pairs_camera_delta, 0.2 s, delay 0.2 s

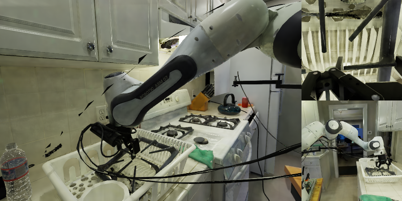R -104 226 622, 5 91 41, -78 -23 59, 85. Camera 385, -3 -99 -15

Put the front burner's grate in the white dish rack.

position x=-4 y=+13 z=-6 rotation rx=-1.5 ry=-0.4 rz=-0.1 grip=-40
